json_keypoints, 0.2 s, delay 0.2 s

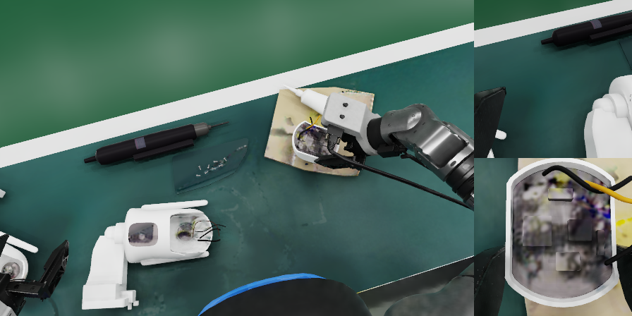R 288 -191 56, 30 51 -80, 82 -57 -6, 62. L 230 262 169, 75 -36 -55, -37 -92 9, 82. Camera 109 18 691, 29 -9 -95, -28 -96 0
{"right": {"points": [251.5, -252.9, 152.3, 254.1, -167.8, 58.4, 321.1, -214.6, 53.5]}, "left": {"points": [139.8, 304.6, 235.2, 211.2, 214.8, 173.3, 248.9, 308.9, 164.0]}}

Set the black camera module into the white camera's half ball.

{"right": {"points": [250.8, -222.0, 183.9, 263.9, -107.4, 145.1, 295.9, -124.9, 126.1]}, "left": {"points": [146.3, 262.7, 231.6, 210.5, 150.4, 216.1, 257.5, 229.4, 172.3]}}
